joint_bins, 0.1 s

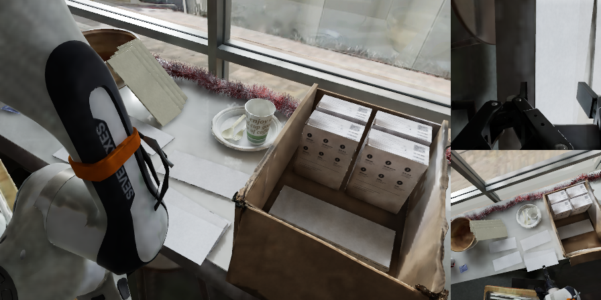R joints -47 23 -9 -155 99 132 -82, 272 -192 39, 63 30 -72, 69 21 70, 58. Camera 134 -542 603, 52 53 -68, 73 -69 2

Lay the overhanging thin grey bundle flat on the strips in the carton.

128 128 128 128 128 128 128 169
